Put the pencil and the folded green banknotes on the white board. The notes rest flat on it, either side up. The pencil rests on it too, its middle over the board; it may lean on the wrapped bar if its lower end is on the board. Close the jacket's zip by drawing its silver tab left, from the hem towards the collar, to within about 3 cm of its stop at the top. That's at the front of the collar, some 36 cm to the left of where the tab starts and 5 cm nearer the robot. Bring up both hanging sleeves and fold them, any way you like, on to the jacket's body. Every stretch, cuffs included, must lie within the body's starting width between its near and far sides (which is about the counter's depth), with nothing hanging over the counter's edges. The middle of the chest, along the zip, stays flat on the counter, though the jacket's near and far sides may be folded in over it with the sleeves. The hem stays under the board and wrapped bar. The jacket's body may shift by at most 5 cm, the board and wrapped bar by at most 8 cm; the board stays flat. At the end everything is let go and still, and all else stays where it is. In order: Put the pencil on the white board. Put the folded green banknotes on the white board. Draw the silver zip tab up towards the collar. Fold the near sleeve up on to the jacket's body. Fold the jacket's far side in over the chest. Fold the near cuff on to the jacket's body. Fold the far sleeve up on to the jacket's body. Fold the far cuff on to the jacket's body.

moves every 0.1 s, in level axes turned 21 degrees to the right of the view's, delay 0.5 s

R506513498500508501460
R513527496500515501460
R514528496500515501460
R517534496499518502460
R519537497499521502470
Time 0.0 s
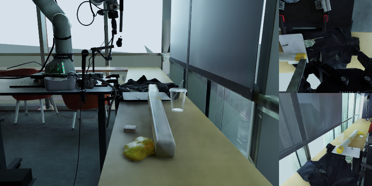C539 R435563490507599509460495592089e340468411

R516530499500518501479
R517534499500519502489
R518536499500521502500
R515530499500518502500
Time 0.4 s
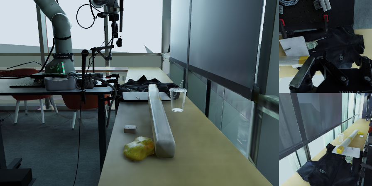C539 R437569488507599508471495595061e342467414

R517533499500519502500
R519536498500521502500
R516530499500518501500
R518534498500519501500
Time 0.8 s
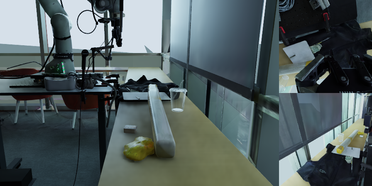C539 R443580487506600505492495600035e350464421

R520537497499521501500
R517530498499517501500
R519534498499519502500
R521536500499521502500
